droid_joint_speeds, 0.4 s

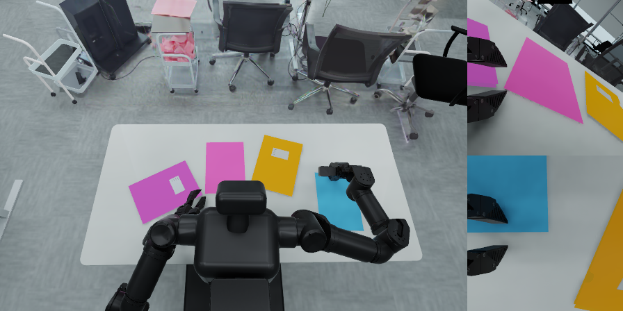R joints 42 -69 -26 -109 16 12 56, 401 -508 20, 35 -2 -94, 94 -3 35, 37. L joints 62 23 7 -139 -36 -1 -14, 262 176 29, 81 -35 -47, -59 -47 -66, 40. Camera -187 22 1353, 45 -1 -89, 1 -100 1

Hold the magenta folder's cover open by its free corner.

[-0.01, -0.01, 0.01, 0.01, -0.01, 0.00, 0.00, 0.67, -0.01, 0.00, 0.00, -0.01, 0.00, 0.00, 0.01, 0.63]
